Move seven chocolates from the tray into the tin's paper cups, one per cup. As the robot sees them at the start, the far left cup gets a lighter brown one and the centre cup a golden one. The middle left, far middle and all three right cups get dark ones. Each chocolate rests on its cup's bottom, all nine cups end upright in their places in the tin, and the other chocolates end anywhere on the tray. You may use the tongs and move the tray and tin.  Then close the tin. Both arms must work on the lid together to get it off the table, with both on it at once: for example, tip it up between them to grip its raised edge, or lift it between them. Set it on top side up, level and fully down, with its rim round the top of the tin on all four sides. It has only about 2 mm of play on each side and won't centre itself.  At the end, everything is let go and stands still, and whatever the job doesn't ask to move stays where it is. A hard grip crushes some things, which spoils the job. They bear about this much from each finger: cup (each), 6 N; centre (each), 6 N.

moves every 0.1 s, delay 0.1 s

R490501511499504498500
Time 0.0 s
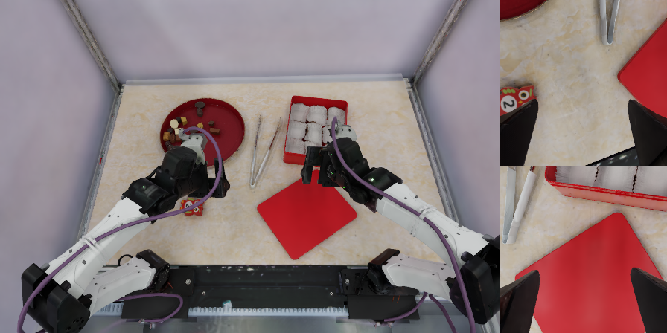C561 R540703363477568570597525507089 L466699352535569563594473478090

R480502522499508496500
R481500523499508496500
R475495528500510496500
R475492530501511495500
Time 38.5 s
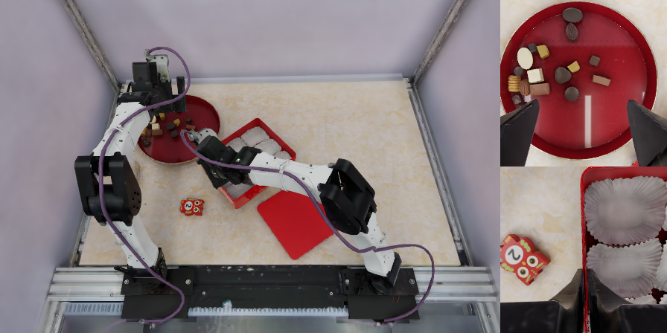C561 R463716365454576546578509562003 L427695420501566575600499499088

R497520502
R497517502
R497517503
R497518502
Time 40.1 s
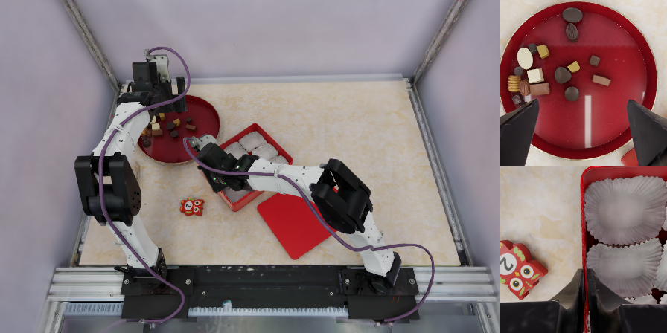C561 R462724366452575547577510563003 L427695420501566575600499499088

R502501501
R502501501
R502501500
R501501500
hold
R501501500499501500524
R501501500499501500524
R501501499499501500520
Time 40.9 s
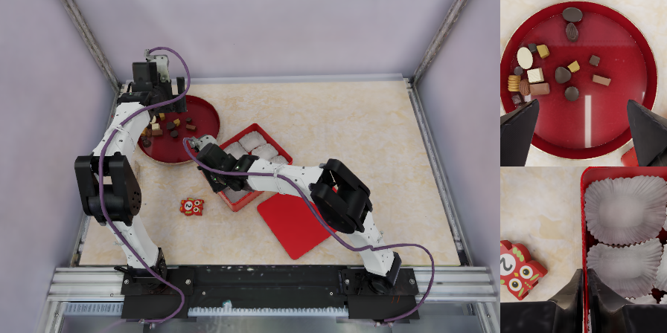C561 R462724366453575547577510563014 L427695420501567575600499499088

hold
hold
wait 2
R502486498 L498503507500498500500
R503471498 L497507513500496500500
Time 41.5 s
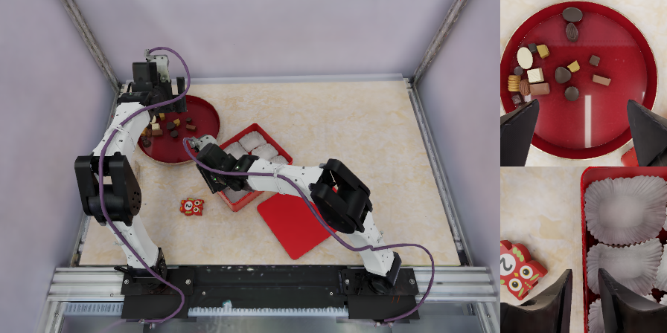C561 R462724366453575546577510563025 L427695420501567575600499499088

R503469498 L497507513500496500500
R509458500 L495511520501494500500
R517452499 L493512526501492500500
R520450499 L492508527503492500500
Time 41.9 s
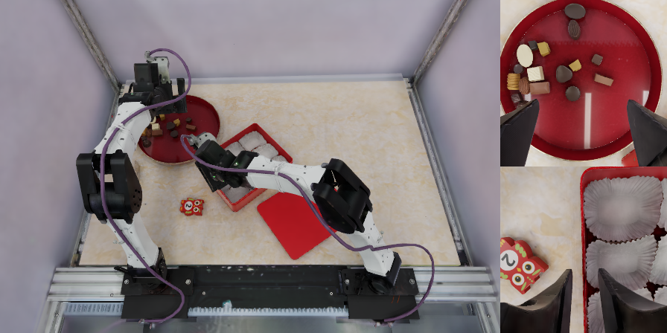C561 R463721365455577545578509563025 L427698420499568573600500501088

R527447500502500506500 L493508529503493500500
R535450501504500508500 L493509528502493500500
R544460498504498509500 L494510531502493500500
R546470497504498508500 L494513531502493500500
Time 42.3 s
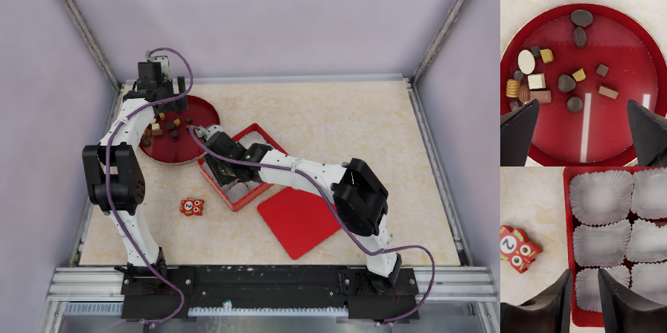C561 R472711365455576546579510561025 L425702426495568573600500507088

R542474497504497509500 L494516529501493500500
R539476497504497508500 L494517528500493500500
R525480498504497507500 L495511523501494500500
R525480498504497507513 L495512521500494500493
